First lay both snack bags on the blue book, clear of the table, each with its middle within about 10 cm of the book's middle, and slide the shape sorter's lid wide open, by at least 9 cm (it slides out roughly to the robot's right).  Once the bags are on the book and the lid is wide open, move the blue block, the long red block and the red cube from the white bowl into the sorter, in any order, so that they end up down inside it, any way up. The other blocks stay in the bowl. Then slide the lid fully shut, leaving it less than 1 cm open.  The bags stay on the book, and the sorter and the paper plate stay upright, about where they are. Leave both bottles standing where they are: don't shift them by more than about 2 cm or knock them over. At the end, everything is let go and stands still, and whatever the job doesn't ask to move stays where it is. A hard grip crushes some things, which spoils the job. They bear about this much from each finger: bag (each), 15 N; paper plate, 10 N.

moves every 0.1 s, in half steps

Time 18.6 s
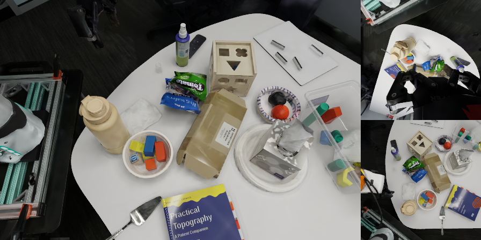C563 R457606361517597482525514596088e338514329

R517516499504502501460
R534530497506504502460
R556550496510508503460
R572562493513510506460
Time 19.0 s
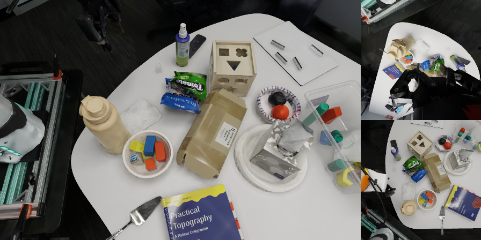C563 R459609361518597483526512596067e340513330

R580570493516512509460
R562554495513508509469
R565552501513508509478
R571550503515508507487
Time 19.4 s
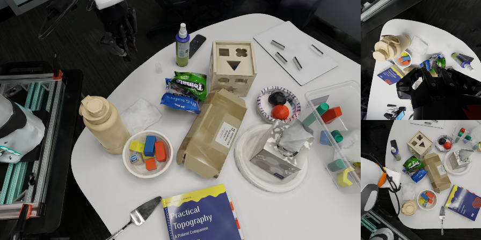C563 R469619359514598489531506595028e355507332

R582554502515508507500
R571546500512506508500
R574550500512506508500
R578554498513506506500
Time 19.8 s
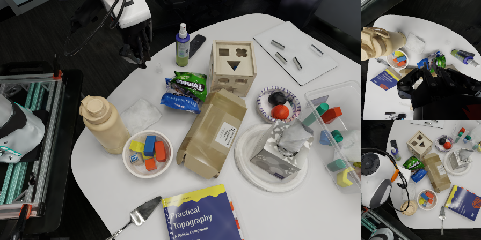C563 R477626359512599495535501594026e370505332

R586560498515506507500
R572550496510504506500
R576554494512504508500
R580558495513504506500
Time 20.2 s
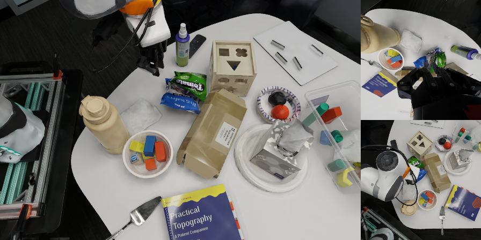C563 R485633359509600500538497592026e383505331

R589562495515506505500
R575552496512504505500
R572552496512504505500
R568546498510504503500
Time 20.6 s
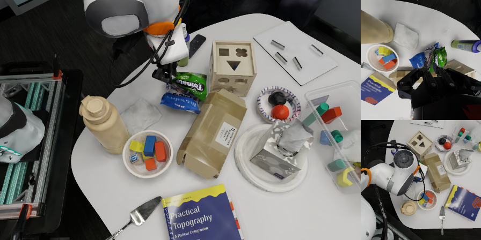C563 R495641358507600506542492590026e398508329

R565542498510504503500
R558536497509502502500
R552532498509502502500
R541524498506500502500
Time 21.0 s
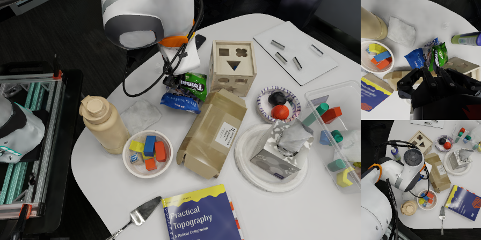C563 R501647358506599509545489589026e407511327

R535518499506500502500
R533514499
R531514498506500500500
R530514496
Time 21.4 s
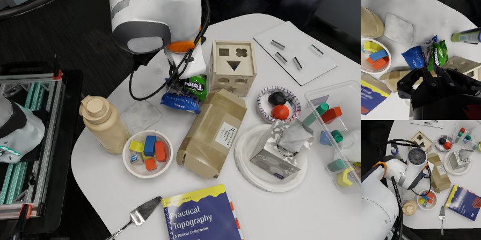C563 R504649358505599511545488588026e411512327

R530514496506502500500
R528514498
R524510497
R520506499
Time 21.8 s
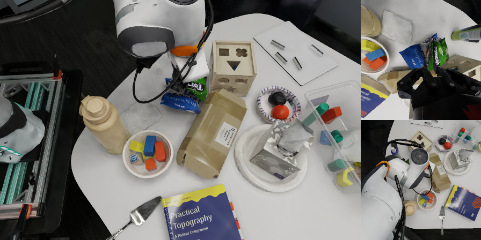C563 R506651358505599512546487588026e413514326

R515502497
R514500499
R513500498
R513500498
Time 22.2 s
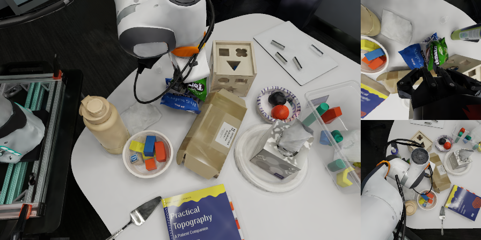C563 R507651358505599512546487588026e414514326

R511500496
R508502497
R506502500
hold
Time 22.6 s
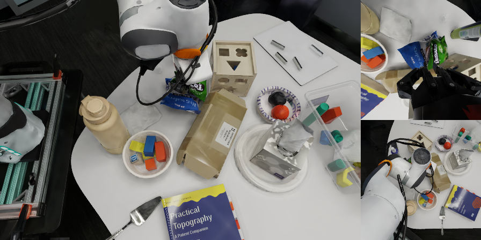C563 R508651357505599513546486588026e415514325

hold
hold
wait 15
R499514504508500497500
R499528507515500492500
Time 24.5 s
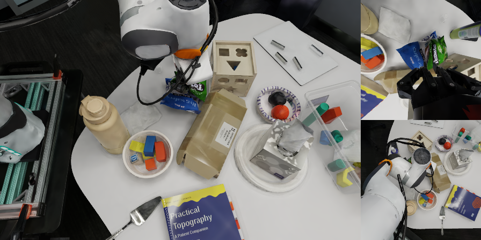C563 R508651358506599515546484587026e415515325

R499544510516498490500
R499554504513498490500
R500548503508498494500
R503544503505500497500
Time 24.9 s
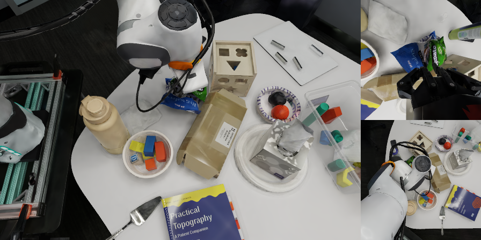C563 R508657360510597521545477586026e418516324

R505536504
R505530504
R506526502
R507524504
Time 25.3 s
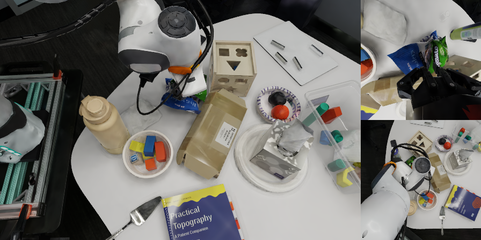C563 R508660360510597522545476586026e421518324

R507526504
R509526505
R509526505
R509520505
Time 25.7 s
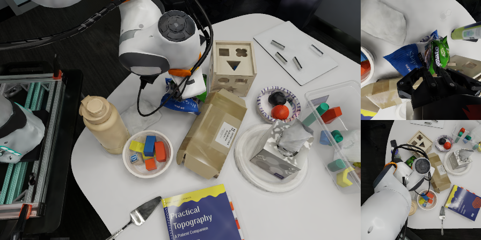C563 R508662360510597522545476586026e422519324

R507516504
R507514504
R506514502
R506514502500498497480
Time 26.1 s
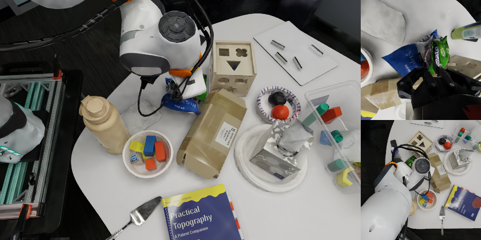C563 R508663361511597522545475586025e423520323

R504514501501498498480
R503512500500498500483
R503506500500498500492
hold
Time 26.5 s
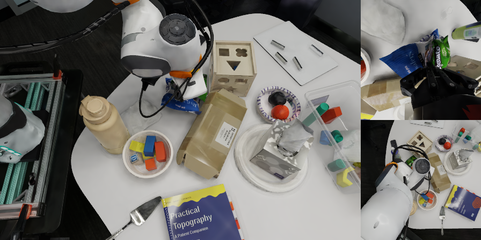C563 R509664361511597522544475586007e424521323

hold
hold
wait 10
R498482499
R496464499
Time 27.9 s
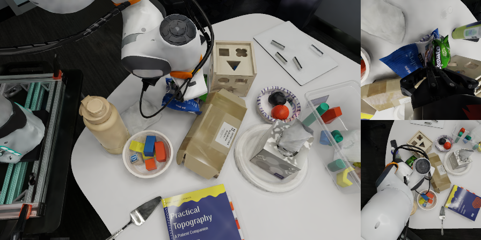C563 R509664361511597523544475586007e424520323

R493430496
R487400497
R483378496
R479370497
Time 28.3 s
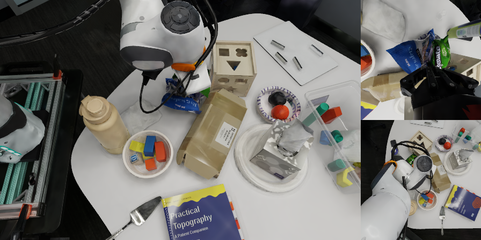C563 R511654360511597523544475586007e418517323

R474386499
R472408499
R470442501
R473468501
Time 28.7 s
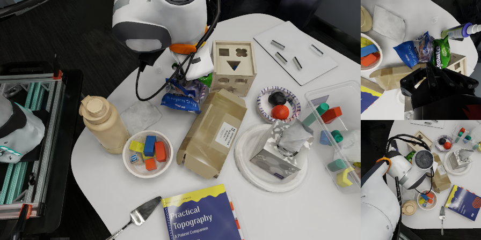C563 R510642360512597522544475586007e410512325

R473484501
R475490502
R477490502
R479488503
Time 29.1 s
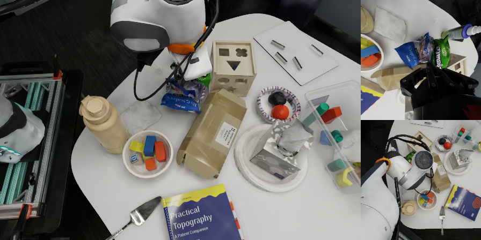C563 R509642360511597522544475586007e409511325

R482486503
R487488502
R492490501
R497496500
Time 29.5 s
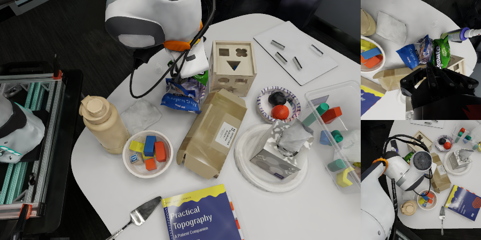C563 R507640360511597522544475586007e406510326

hold
R502504501
R503504500
R504504501
R504504501
R504504501
R504504501
R504504501
R504504501
R504502501
R504502501
R504502501
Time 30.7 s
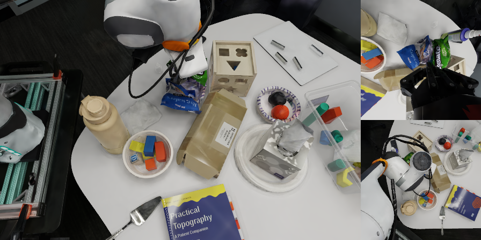C563 R507641360510597522544475586007e406510326

R504500501
R507500501
R506498500
R504498501
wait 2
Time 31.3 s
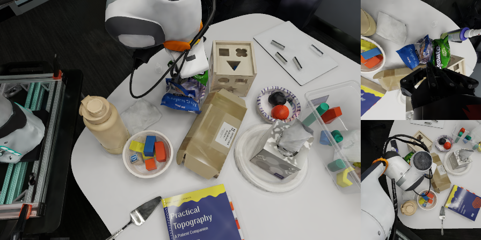C563 R507640360511597523544475586007e406510326

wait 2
R495502478500506500500
R490502457500510500500
R485504429500516500500
R478504409500520500500
